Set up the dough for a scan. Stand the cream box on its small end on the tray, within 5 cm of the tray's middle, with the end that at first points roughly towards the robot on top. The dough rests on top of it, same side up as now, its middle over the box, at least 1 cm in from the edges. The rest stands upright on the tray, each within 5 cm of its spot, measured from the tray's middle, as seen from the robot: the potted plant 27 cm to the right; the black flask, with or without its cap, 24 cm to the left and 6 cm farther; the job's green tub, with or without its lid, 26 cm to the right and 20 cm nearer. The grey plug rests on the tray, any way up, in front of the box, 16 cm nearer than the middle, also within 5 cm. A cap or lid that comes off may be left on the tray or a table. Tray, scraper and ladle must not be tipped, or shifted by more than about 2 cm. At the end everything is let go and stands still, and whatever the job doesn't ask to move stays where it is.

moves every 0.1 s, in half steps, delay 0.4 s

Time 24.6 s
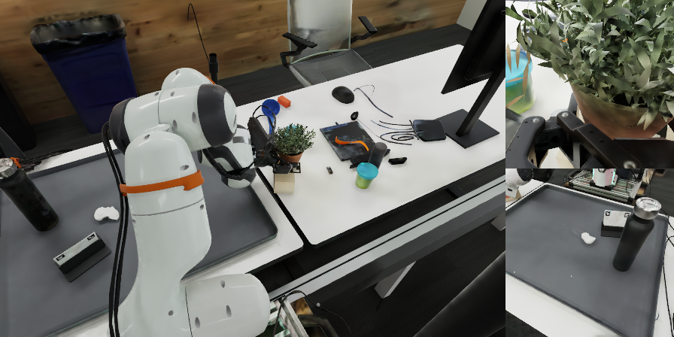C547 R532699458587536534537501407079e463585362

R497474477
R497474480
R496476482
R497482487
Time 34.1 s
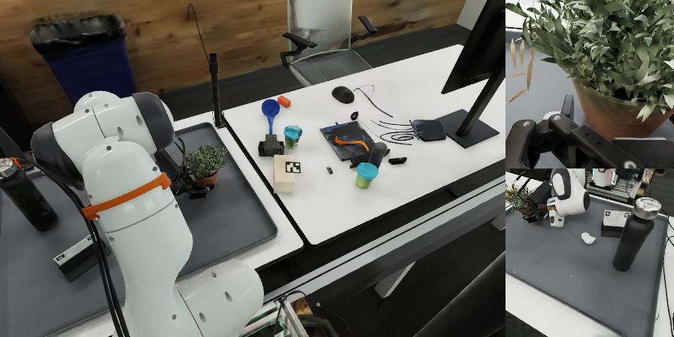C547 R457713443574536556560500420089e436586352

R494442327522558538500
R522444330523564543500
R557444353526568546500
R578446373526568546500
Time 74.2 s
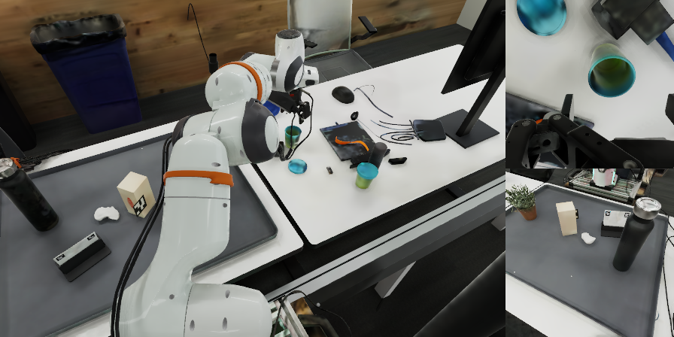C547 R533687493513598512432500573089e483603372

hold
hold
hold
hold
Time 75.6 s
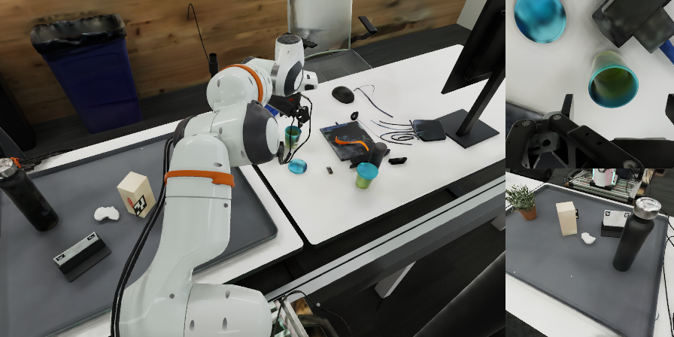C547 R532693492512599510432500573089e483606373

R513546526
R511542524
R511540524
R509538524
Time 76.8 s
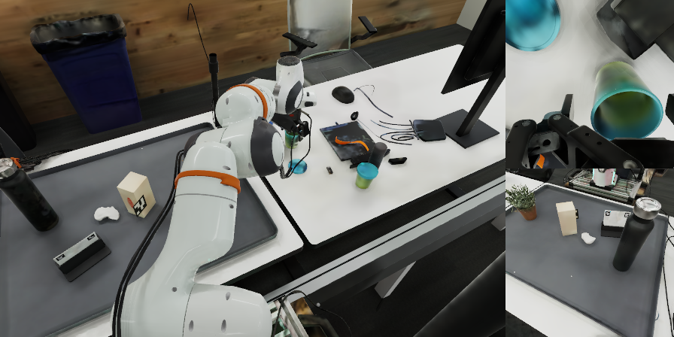C547 R535709494512599510431501573089e486617376

R502500519
R496490518
R494486515
R493486508
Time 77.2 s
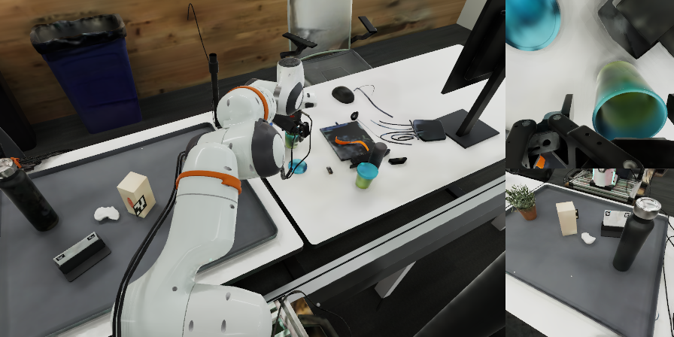C547 R536711494513599510432501573089e487619376

R496492501
R499498496
R499502493
R501502492
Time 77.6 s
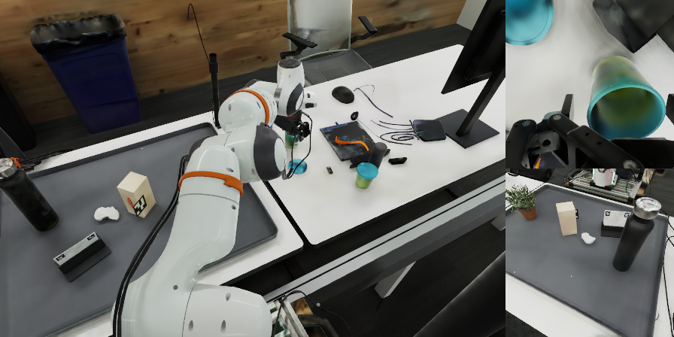C547 R536710497513598513432499573089e488622377

R499500493
R501500494
R499500496
hold
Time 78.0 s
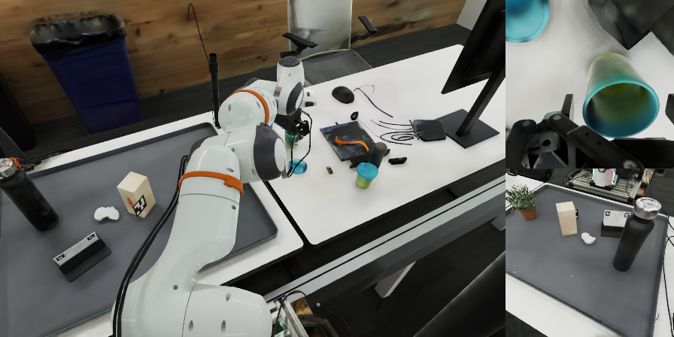C547 R536710497512598513432499573089e488622377

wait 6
R500498497497500500460
R500498497499500498460
R502496499499500498460
R501496502500500500460
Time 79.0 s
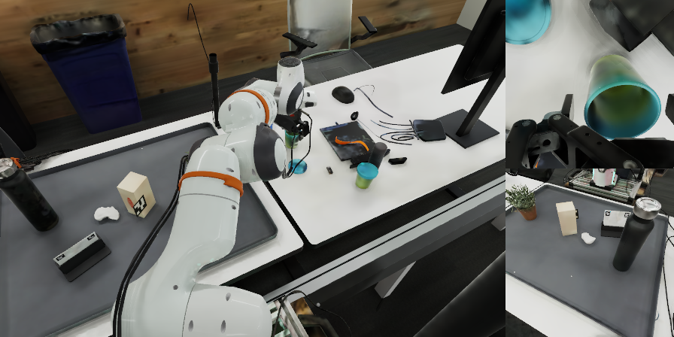C547 R536710497512598512432499573089e488622377

R501496502500500500460
R500496500500500500460
R500480500500500500460
R499466498500500500460
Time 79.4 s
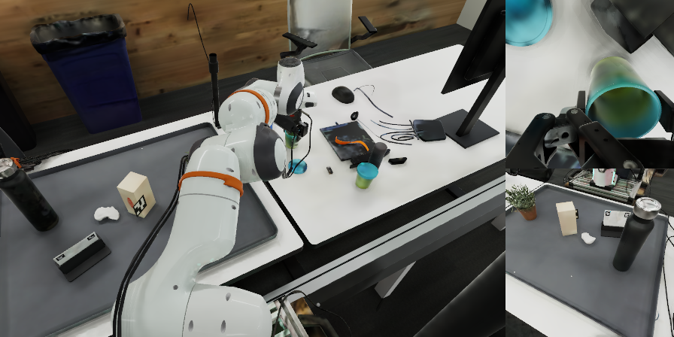C547 R536710496512599512432500573066e488622377

R496442498
R493426495
R494428492
R493436488
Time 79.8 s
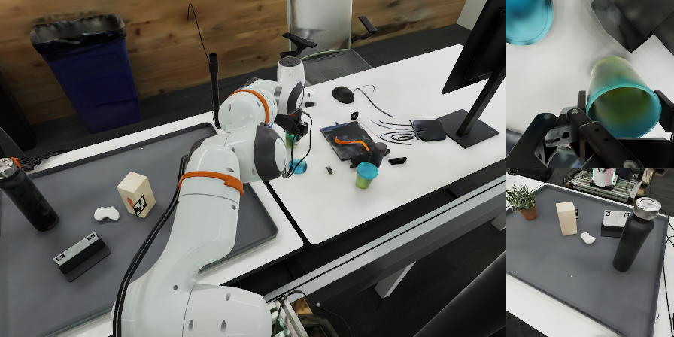C547 R536709496512599512432500573066e488621377

R496462485
R497484487
R500500487
R501506489
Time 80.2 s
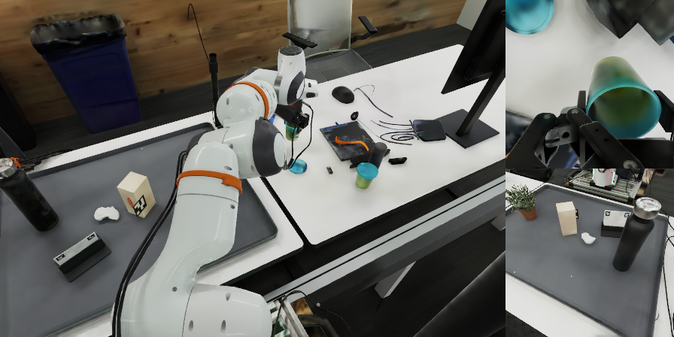C547 R535698497512598513432499573066e487616376

R503504490
R502502493
R502498496
hold
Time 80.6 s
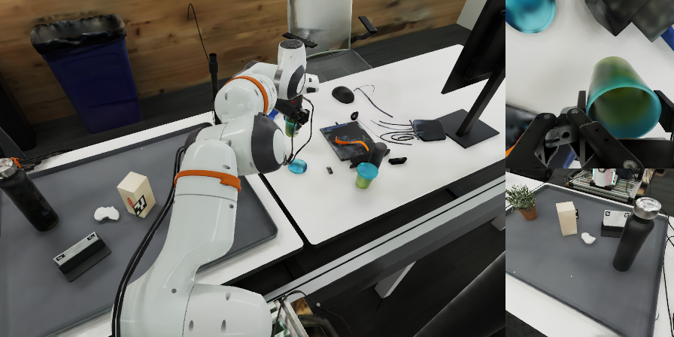C547 R534696496511599512432498574066e487614375

hold
hold
hold
hold
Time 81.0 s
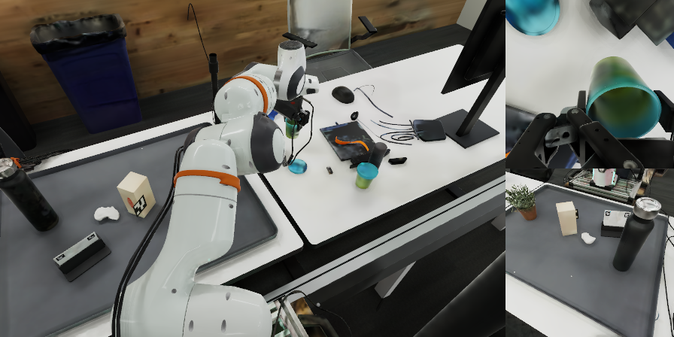C547 R535696495512599511432500573066e486613375

hold
hold
hold
hold
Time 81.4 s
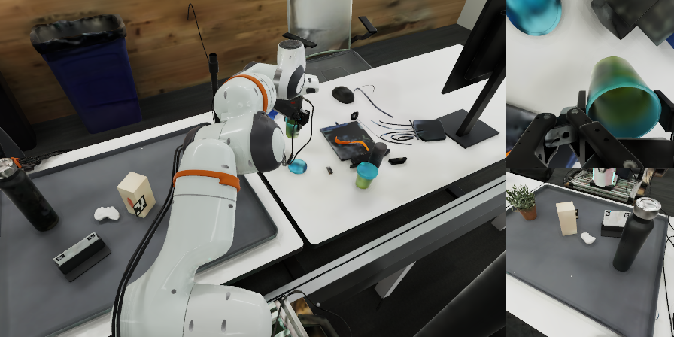C547 R535696495512599511432500573066e486613375

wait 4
R501494479
R504488456
R503474416
R500460380498498501490
R484452344
R468452317
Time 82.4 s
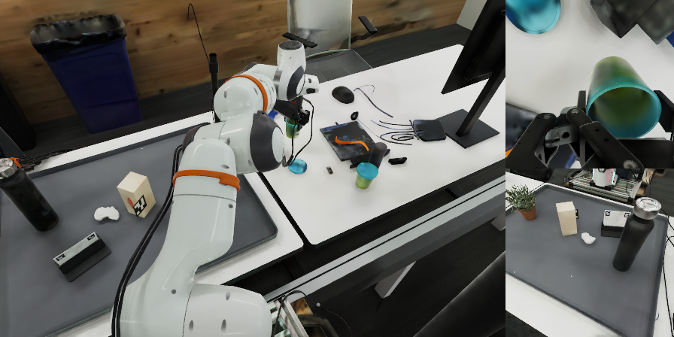C547 R535696495513598513432500573066e485609374

R443466295494500505490
R424492275489500506490
R410522266489500506490
R401534270489500506490
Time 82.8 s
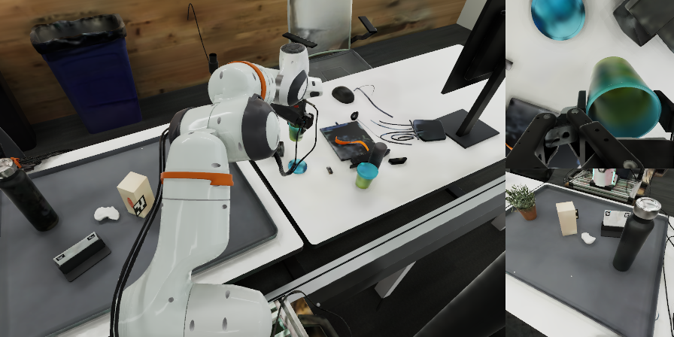C547 R537689484515598516430499572066e481593366

R391530290494502505490
R387512317
R381500342504504505490
R381496355504504505490
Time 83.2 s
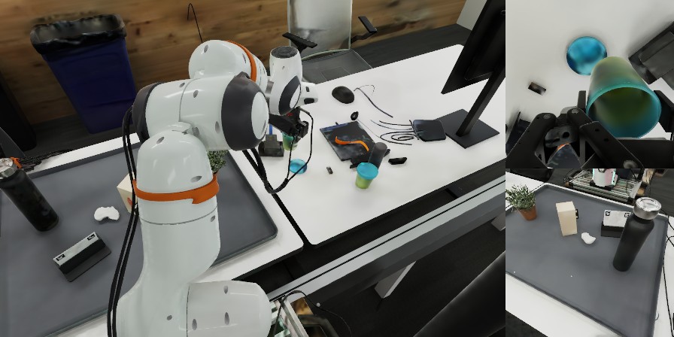C547 R526687458514598513428501569066e475573351

R382498364504506505490
R386500368504506505490
R389504376507506505490
R393508380507506505490
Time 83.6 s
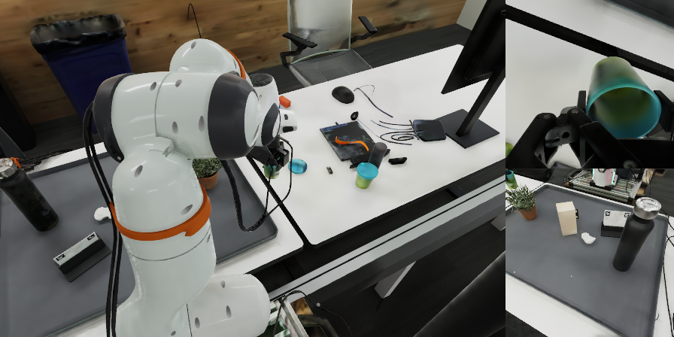C547 R507692433514598511426503568066e473561334

R410514398507508505490
R424518417504508505490
R451522444504510505490
R468528466504510502490
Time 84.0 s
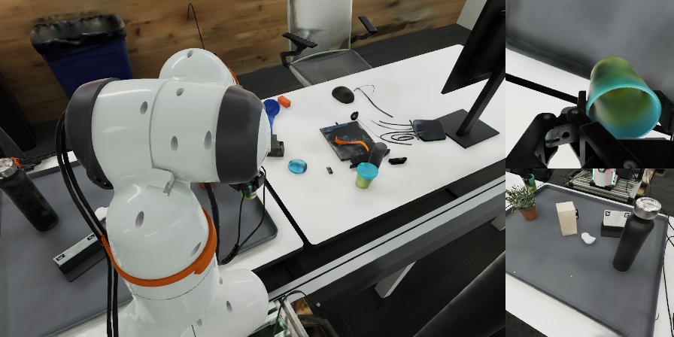C547 R488695414513598511425503566066e475556320

R487530487503510500490
R500534500503510500490
R510532510502510499490
R516532518502510499490
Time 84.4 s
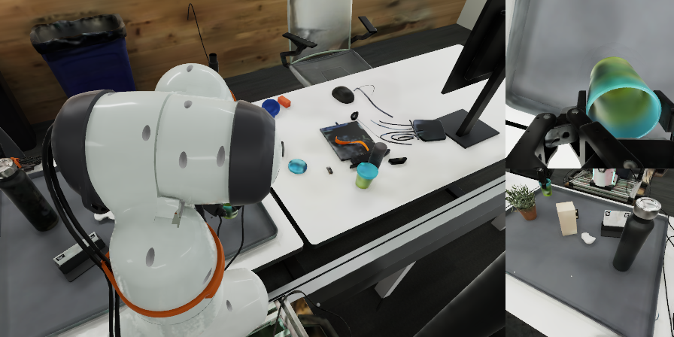C547 R476699401511599512424501565066e476554313

R519530521500510497490
R520526522500510497490
R523518523500510497490
R521510524502510496490
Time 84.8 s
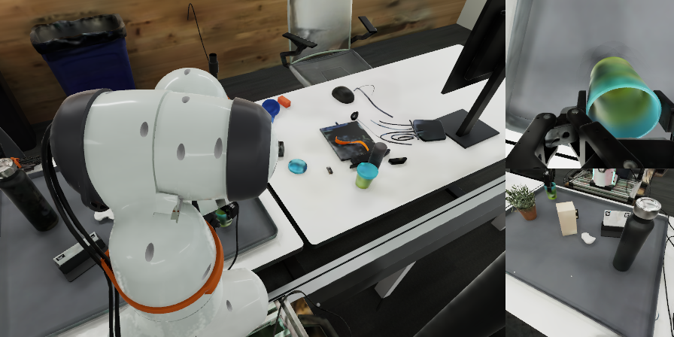C547 R473703398510599513424499565066e475554315

R523506525502512496490
R521502527503512498490
R521502527503510498490
R523502525500510497490
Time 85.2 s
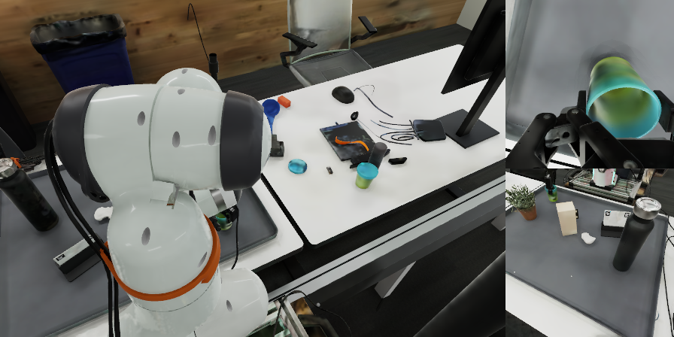C547 R473706398510599512424500565066e474555318

R521502524500508497490
R518502519500506497490
R511502511
R505502503
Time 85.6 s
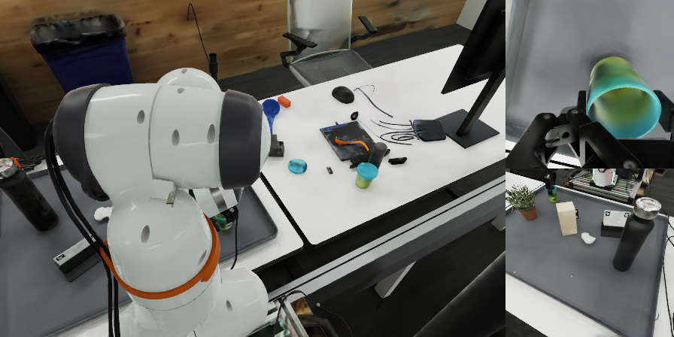C547 R474706399510599513425499567066e474555319

hold
hold
R499498496
R498498497
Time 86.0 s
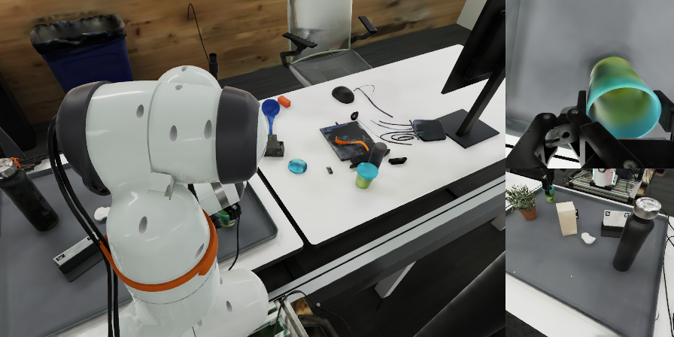C547 R476707401512598513427500568066e473556321

R498498497
R498498497
R498498497
R498498497
R498498497
R498498497
R498498497
R498498497
R499498496
R500498497
R500498497
R500496497500500500523
R499496496500500500523
R499498496500500500523
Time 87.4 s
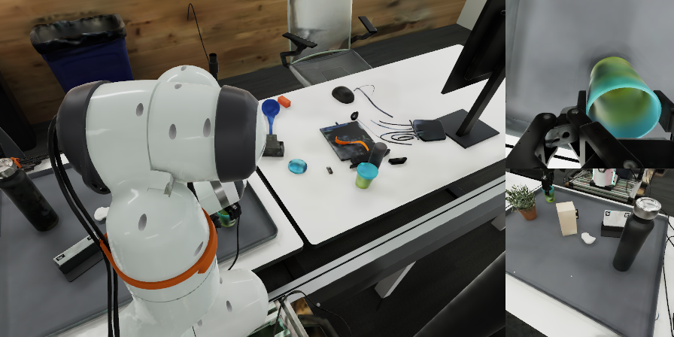C547 R476707401512598513427500568066e473556321

R500498497500500500515
R500500497500500500507
hold
hold
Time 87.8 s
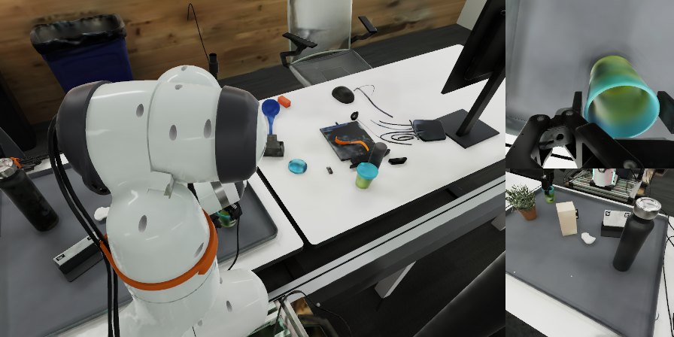C547 R476707401512598513427500569082e473556321

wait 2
R497474500
R493446495
R508406504500494500500
R524376511498486501500
R572404543497474502500
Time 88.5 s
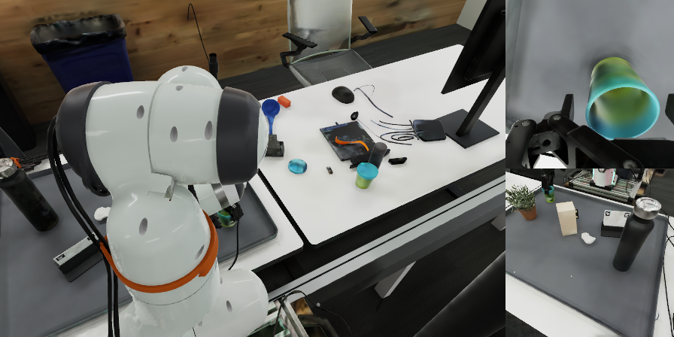C547 R476706401512599513427500569089e474555319

R613444572495464507500
R639490592494458505500
R610514579493466501500
R610528589493466495500
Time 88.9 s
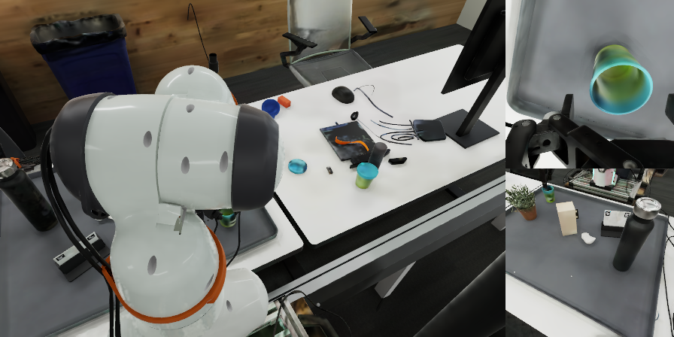C547 R479693402512599512424501565089e478554310

R577528575494474492500
R599532590494468492500
R579526575494474492500
R610530589492468493500
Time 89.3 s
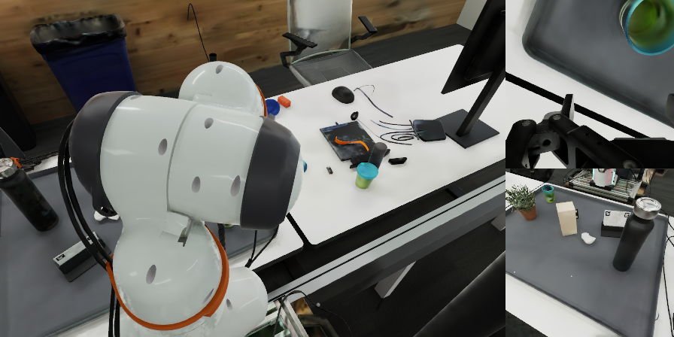C547 R495690409505599512415498553089e481554310

R636534602491462495500
R660538616492456496500
R673546626489452496500
R674554630488450497500
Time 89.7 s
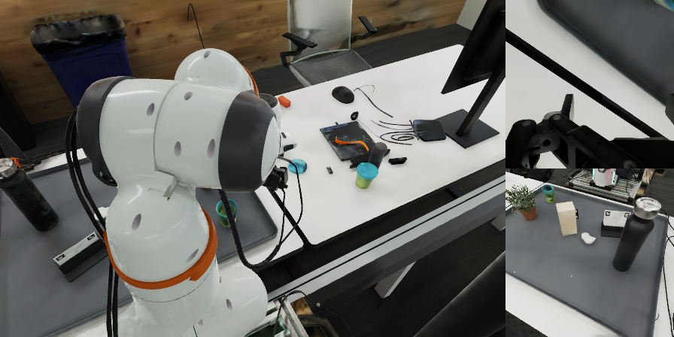C547 R507692418503599510408499540089e476557325

R669560634489450499500
R666564637488450501500
R654566631491454502500
R642564625492458503500
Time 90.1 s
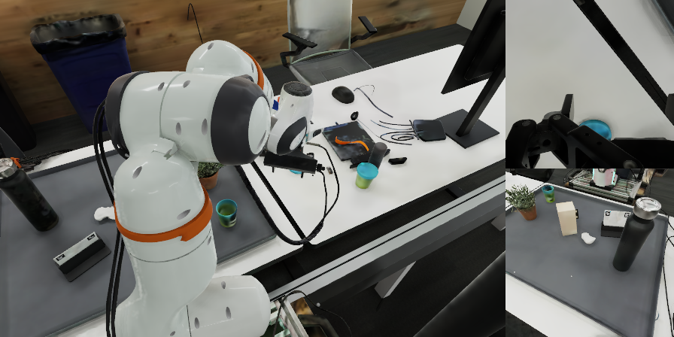C547 R531693431503600507402501519089e478566341

R614560609495464504500
R591554593497470505500
R569548578498476504500
R556544568498482504500
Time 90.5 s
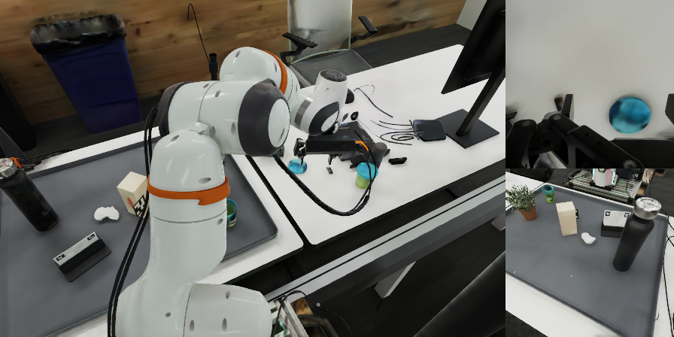C547 R552696444502600502400502499089e486578355

R538538552500488503500
R524534540502492503500
R514532527502494503500
R509528521502494503500
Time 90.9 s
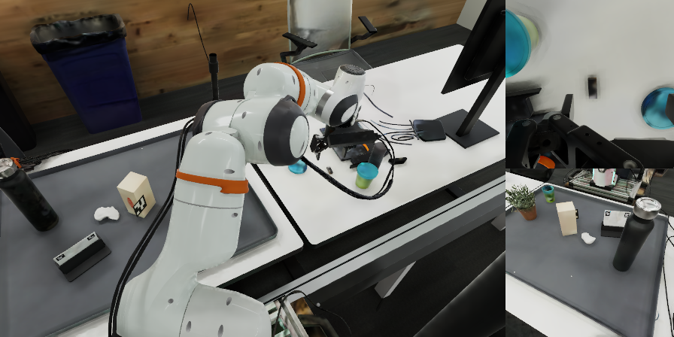C547 R566700454501600499401501485089e495593364

R506526518502496503500
R507526515502496503500
R507524512
R505518509
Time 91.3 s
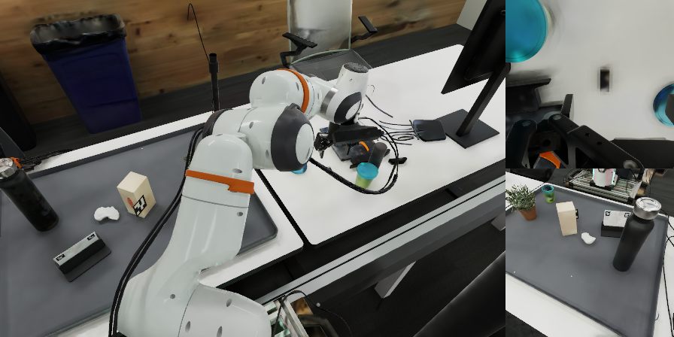C547 R568701457502600499402501483089e498599366

R502508509
R498500507
R497494505
R496494501
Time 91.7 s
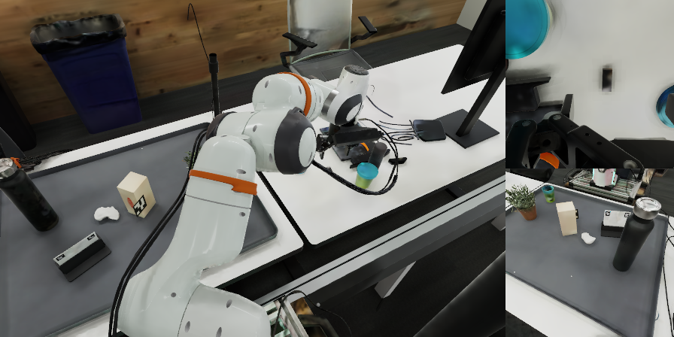C547 R569704458501600499402500481089e500601367

R498496497
R496498495
R498498494
R498498494
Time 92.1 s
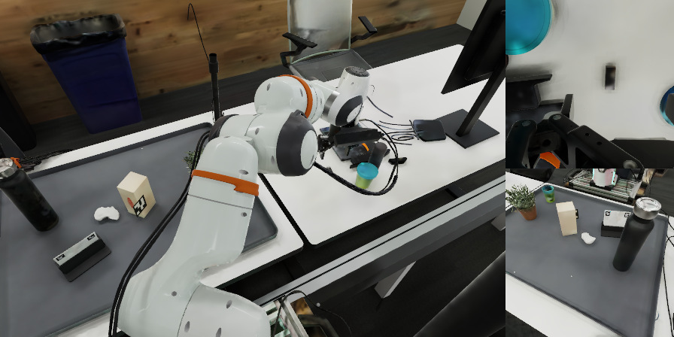C547 R569704460501600500402501481089e500602367

R498498494
R498498494
R498498494
R498498494
R498498494
R498498494
R498498497
R498498497
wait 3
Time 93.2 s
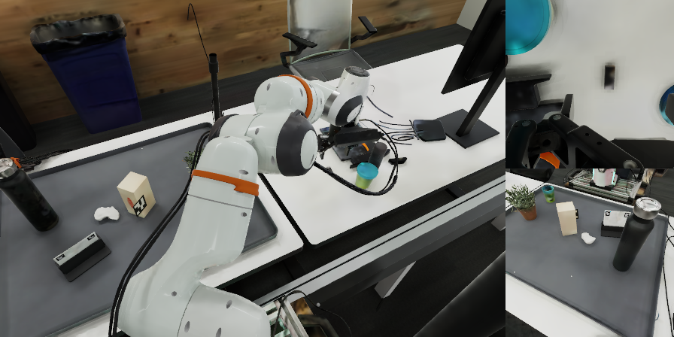C547 R569704459500600500402500481089e500602367

hold
hold
hold
R504500502
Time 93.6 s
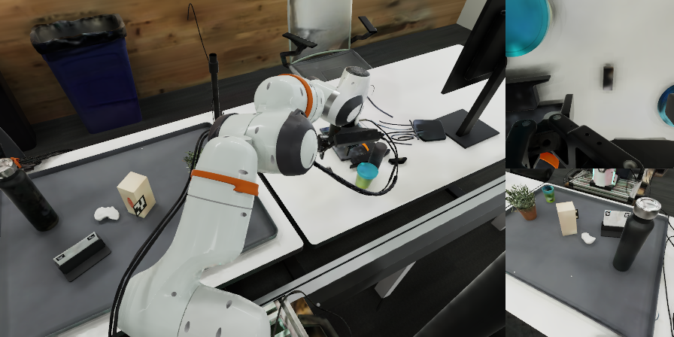C547 R568704459500600500402500481089e500602367

R504500502
R505516503500500500460
R507534505500500500460
R509548508500500500460
R511560511500498500469
R511564514502498499478
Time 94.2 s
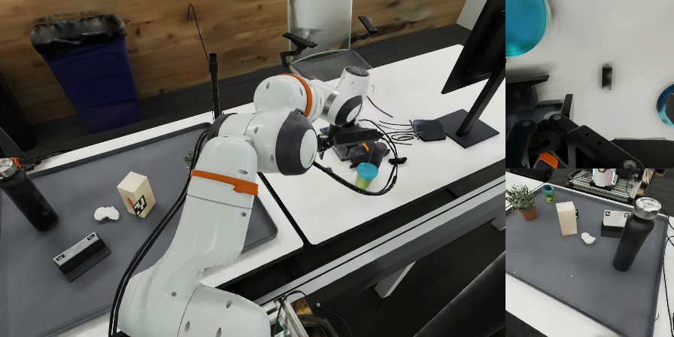C547 R568704459500600500402500481085e500602367

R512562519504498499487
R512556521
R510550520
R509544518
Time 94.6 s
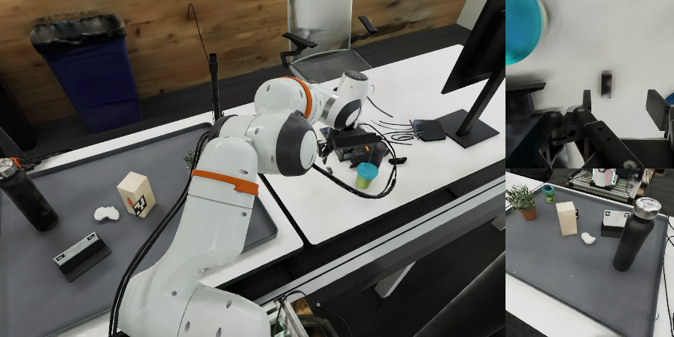C547 R568710457500600498402499481049e500604368

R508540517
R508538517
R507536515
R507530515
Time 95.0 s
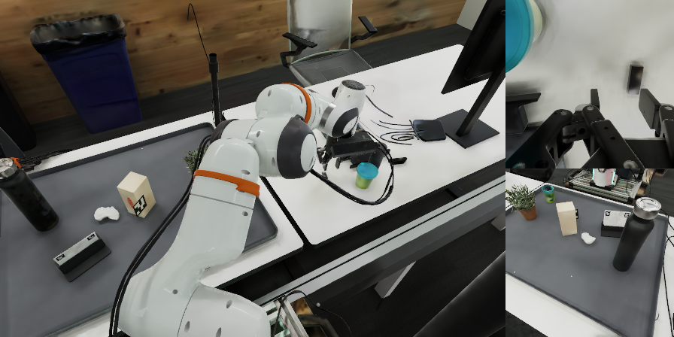C547 R568716457500600498402500480044e501607369

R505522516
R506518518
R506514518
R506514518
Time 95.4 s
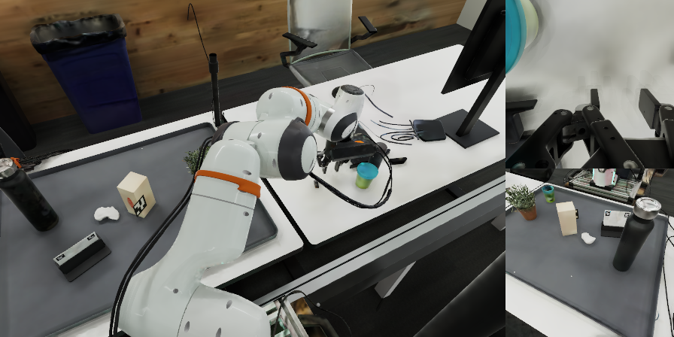C547 R568719457500600498402500480044e501608369

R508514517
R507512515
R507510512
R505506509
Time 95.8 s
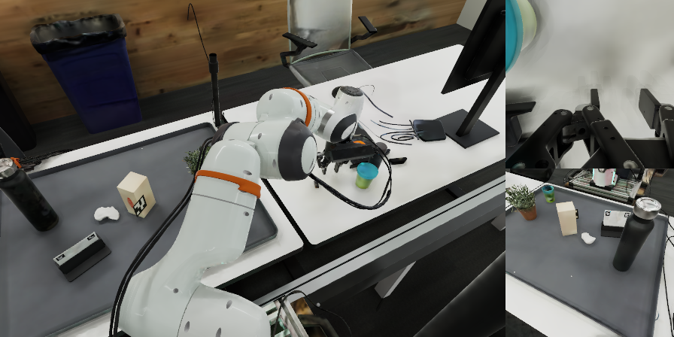C547 R568720457500600498402500480044e501609370

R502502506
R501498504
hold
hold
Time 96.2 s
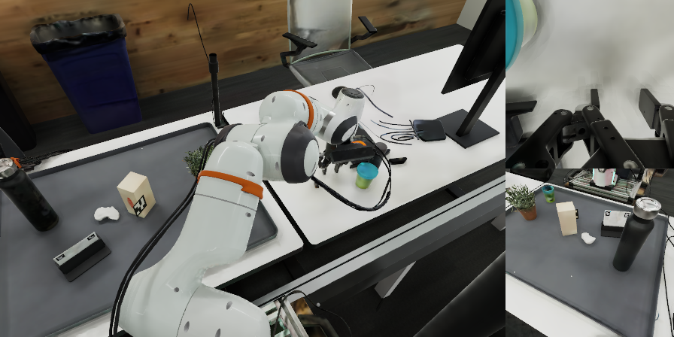C547 R569722458500600500402500480044e503610370

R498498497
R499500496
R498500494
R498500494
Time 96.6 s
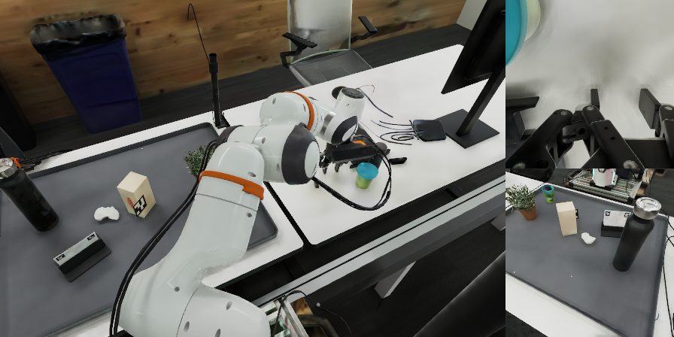C547 R569722459500600500402500480044e503611370

R498500494
R496500495
R496500495
R496500495
R496500495
R496500495
R498500497
R498498497
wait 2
R496478495
R494460492500502500500
R475450474500508500500
R457444452497514500500
R443452438497520500500
R437460430499522498500
R442472429500520497500
R446480431502520496500
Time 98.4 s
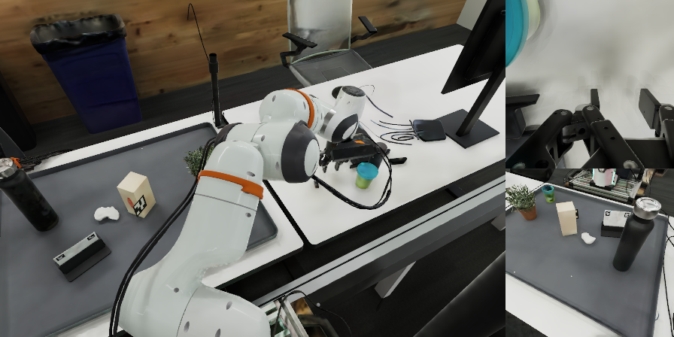C547 R568719458499600500402499481044e502608369

R457494439502516496500
R465504449502514496500
R478514462502512496500
R487522474503508495500
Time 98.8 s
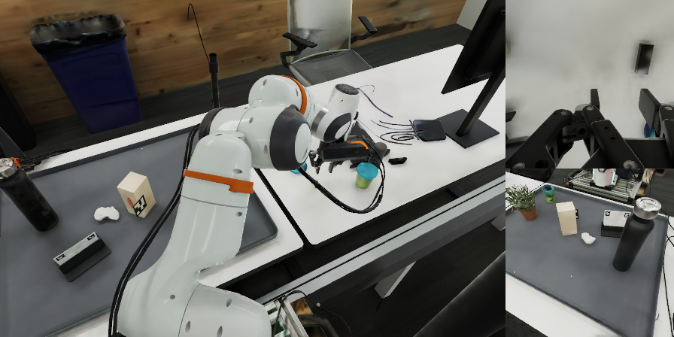C547 R559714450498600498400498490044e496596366

R496524485503506495500
R499524493505504496500
R502520499505504496500
R502522503505504496500
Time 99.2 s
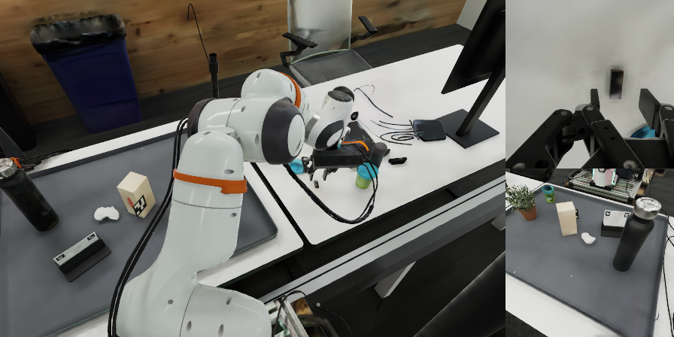C547 R554717443498600498400498495044e492591364

R505516506505502496500
R506512508505502496500
R509508511505502496500
R509506511505502496500
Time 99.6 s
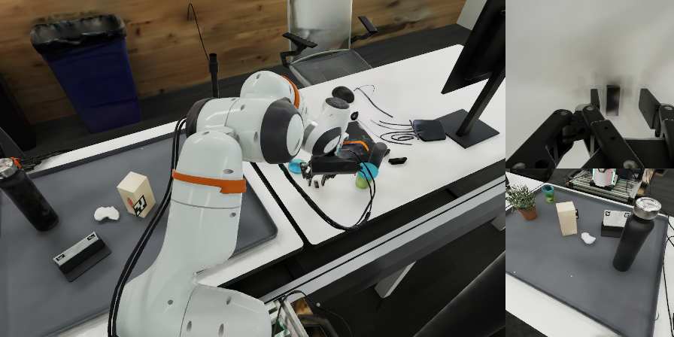C547 R553720441498600498400498496044e492591364

R509506511505500496500
R509506511505500496500
R507506509
R505504506
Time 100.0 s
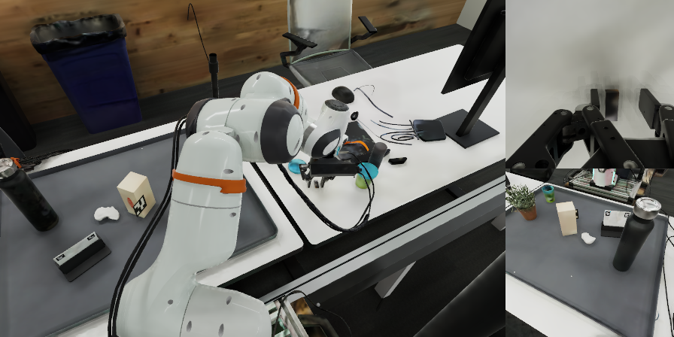C547 R552721441498600498400498496044e492591364

R502502503
hold
hold
hold
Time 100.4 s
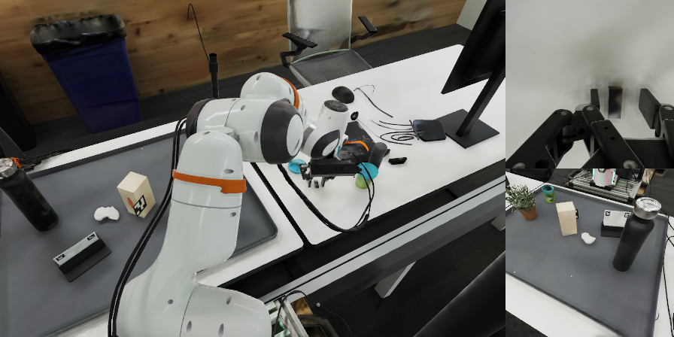C547 R553722442499600499400499497044e492591364

R501498502500500500460
R501498502500500500460
R500498503500500500460
R500498503500500500469
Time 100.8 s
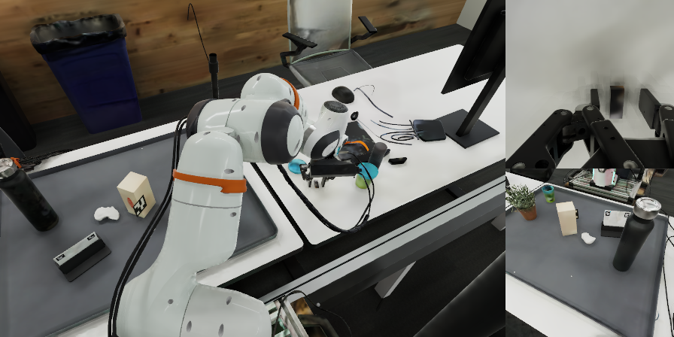C547 R554722442500600500400500497044e492592364

R498498501500500500478
R498498501500500500487
R500480500500500500488
R500464500500500500488
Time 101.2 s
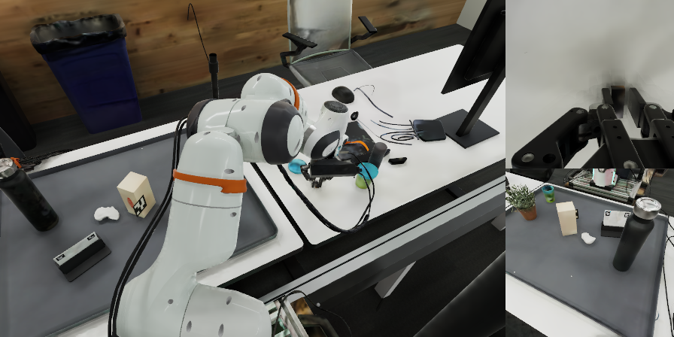C547 R554722442500600500400500497014e492592364

R500438500500500500488
R498414497
R497412490
R496418482
